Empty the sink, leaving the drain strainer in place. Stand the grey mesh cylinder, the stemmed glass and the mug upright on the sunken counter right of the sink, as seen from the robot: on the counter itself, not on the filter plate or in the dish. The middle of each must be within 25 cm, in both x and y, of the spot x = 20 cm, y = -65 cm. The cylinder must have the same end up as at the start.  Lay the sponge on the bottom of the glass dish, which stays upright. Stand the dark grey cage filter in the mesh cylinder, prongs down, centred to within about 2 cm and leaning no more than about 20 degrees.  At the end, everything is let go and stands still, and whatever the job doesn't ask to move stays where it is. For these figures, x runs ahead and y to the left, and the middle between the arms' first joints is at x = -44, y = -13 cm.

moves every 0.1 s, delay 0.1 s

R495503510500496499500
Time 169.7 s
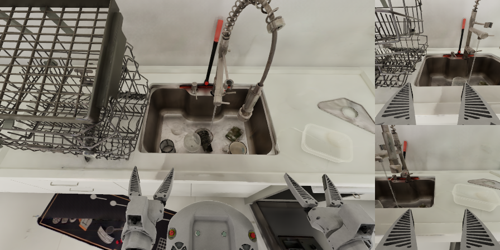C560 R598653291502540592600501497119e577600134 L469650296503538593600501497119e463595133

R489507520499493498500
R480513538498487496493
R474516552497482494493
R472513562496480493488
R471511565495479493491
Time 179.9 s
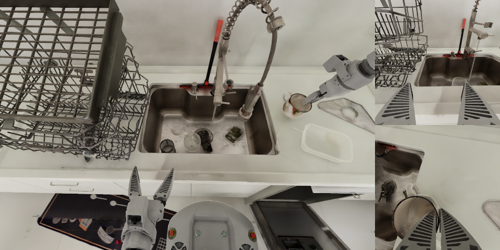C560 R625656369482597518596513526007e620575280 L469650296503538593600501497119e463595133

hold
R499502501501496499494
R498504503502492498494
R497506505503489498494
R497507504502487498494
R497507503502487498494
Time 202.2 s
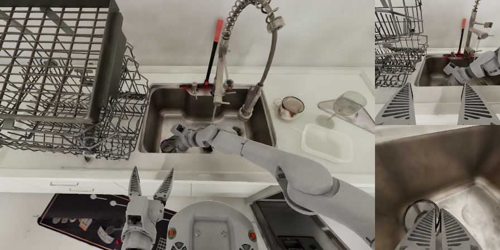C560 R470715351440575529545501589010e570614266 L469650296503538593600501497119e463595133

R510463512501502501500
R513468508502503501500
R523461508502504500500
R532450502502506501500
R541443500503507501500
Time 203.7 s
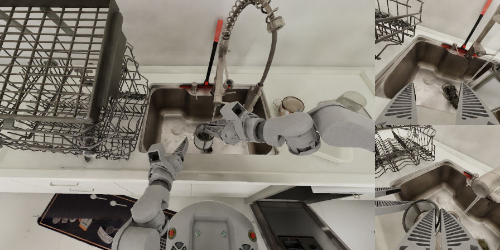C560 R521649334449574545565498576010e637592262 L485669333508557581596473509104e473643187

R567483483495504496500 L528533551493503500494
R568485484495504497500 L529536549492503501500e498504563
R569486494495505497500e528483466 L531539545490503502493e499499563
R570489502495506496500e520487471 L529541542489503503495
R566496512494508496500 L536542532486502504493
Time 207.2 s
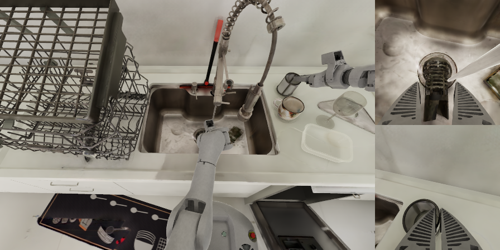C560 R629657410483570569597499526010e631590269 L521728357491591540598500522081e489631253

R501503500502500501533 L497507504500500500490
R501503499500501500533 L498504504500500500490e492496508
R500501500500501500518 L498502503500500500490e492497507
R498499501 L495501502500499501490
R499498501 L498500502500500501490
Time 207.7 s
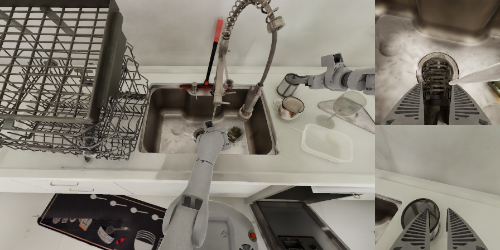C560 R630658410483570570597498526041e632592268 L520730358491591540598500522063e487630255

R499498501 L501500501500500500490
L501499501500500500490
L501499501500500500490
L501500501500500500495
L500500500500500500495
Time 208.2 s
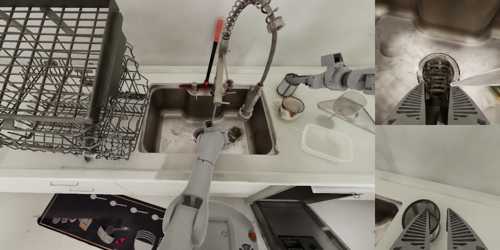C560 R629658410483569570597498526041e632591268 L520730359491591540598500522058e487629256

L500499500500500500495
L500500500500500500505
hold
hold
R502491492 L500489499
R505481485 L500477500
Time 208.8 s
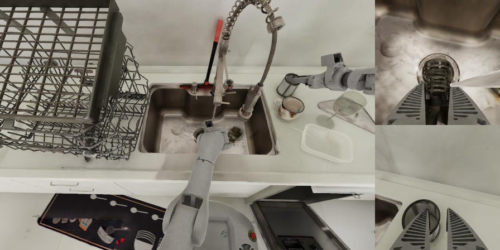C560 R629657410482569570597499526041e633591266 L520729359491591540597500522058e487630255

R506471469501501501506 L502459503505504498500
R504464457503501503506 L503446506510507497500
R494473445504499507510 L501448501515510497500
R483482441504498511508 L503453498518512497500
R467494451501492514512e522502454 L500460491518513498500
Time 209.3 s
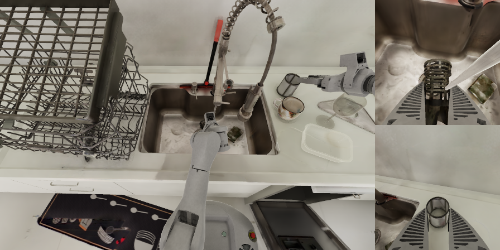C560 R622640388473562574596509527052e650589247 L523702362502581559599492507058e481637242

R455500461498487515509e508507477 L499463488519513499500
R444513461496484517512 L499464483519513500500
R442509462497484518508 L498463480519513500500
R445506461498485517512 L498461477519513500500
R447509457498485517509 L499459475519514500500
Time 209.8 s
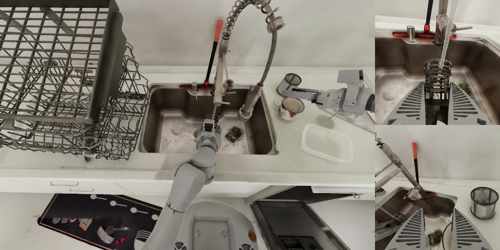C560 R595640369438550560578537550071e655591234 L525680355522556580597490480058e457641222

R450510453499486517512 L501458472518515501500
R453510451499487517508e499519482 L502458469518515501500
R456510447499488516511e499520479 L503459464518516501500
R456519441498489516509 L504462459517516502500
R458513440500490516512 L506471450516516503500
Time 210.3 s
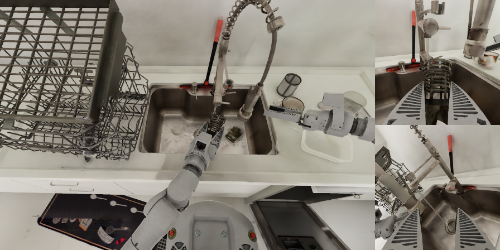C560 R570642344414527543551557565089e655598226 L527656341545527585588502453058e432631205

R461507441501492515509 L508479443515517503500
R461504443501494512512 L507491450511514502500
R460502445501494510508e501507476 L506498461507510501500e488480478
R469497459500497505505e503499479 L503501475504506501500e495489485
R476497467499500500500 L502501483502503501500
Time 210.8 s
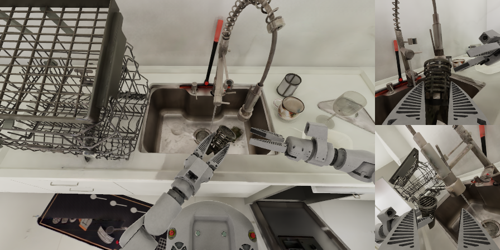C560 R552642321407510534533562571104e656600217 L529648321561513578577514438058e420618193

R486496480 L501501491
R492496488500501499500 L501501496
R497497496
R500498499
R501498501
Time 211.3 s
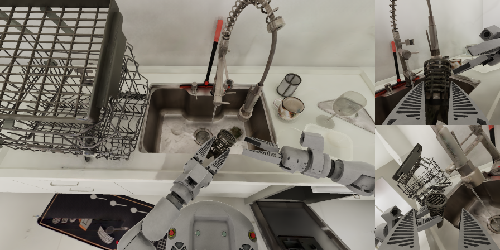C560 R546641313407511535534563570105e658595212 L530649319562513577576516437058e419617191

R500498501
R500498501
R500498502
hold
hold
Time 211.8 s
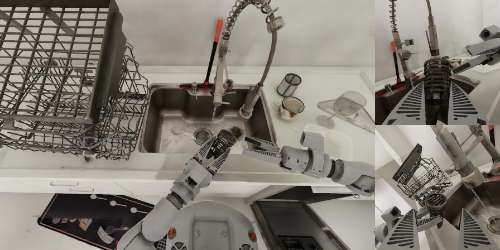C560 R546640314407511535534563570105e657597213 L530649318562513577576516436058e419617191

hold
R488500505
R477501509499501501500
R466501508499500502500
R462501509500500502500
R470501506499500502495e484532505
R479501503499499502495e486525501
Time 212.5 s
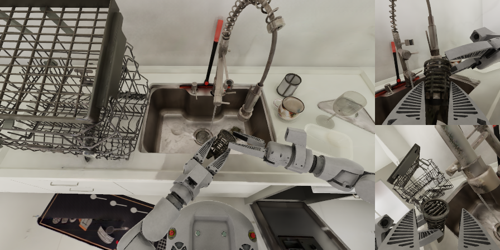C560 R533639320408508538534563570103e653606216 L530649318562513577576516436058e419617191

R487507498498499501490
R491505498499500500490
R495504499500500499490
R496503497500499499490
R498503497500499499490
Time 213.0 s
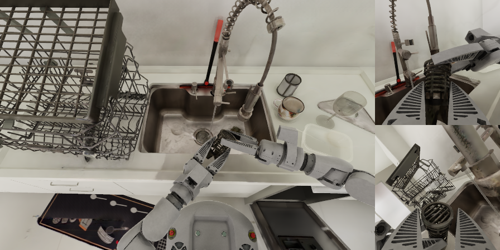C560 R529640321408507538533565569082e650612216 L530649318562513577576516436058e419616191

R498504497499499499490e497505498
R499505497499499499490e497505498
R499506497499500500490
R499504497500500500490
R499503497500499499495 L500498500
